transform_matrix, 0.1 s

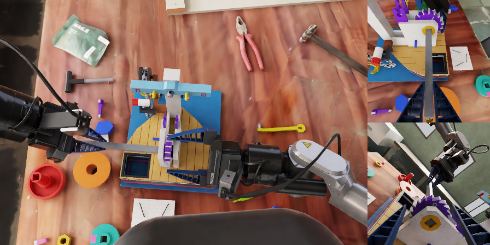R 308 4 143, 16 99 -1, 64 -10 77, 83. L 345 165 143, -11 -70 -71, -99 16 0, 14. Camera 134 -7 775, 37 -3 -93, -7 -100 0
right matrix: -0.756 0.636 0.156 0.308 0.123 -0.096 0.988 0.004 0.643 0.766 -0.006 0.143; gripper: 0.083
left matrix: -0.109 -0.988 -0.112 0.345 -0.697 0.156 -0.700 0.165 0.709 0.002 -0.705 0.143; gripper: 0.014

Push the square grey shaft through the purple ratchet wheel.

right matrix: -0.756 0.636 0.156 0.306 0.121 -0.098 0.988 -0.001 0.643 0.766 -0.003 0.146; gripper: 0.084
left matrix: -0.109 -0.988 -0.112 0.344 -0.696 0.156 -0.701 0.164 0.710 0.002 -0.704 0.145; gripper: 0.000
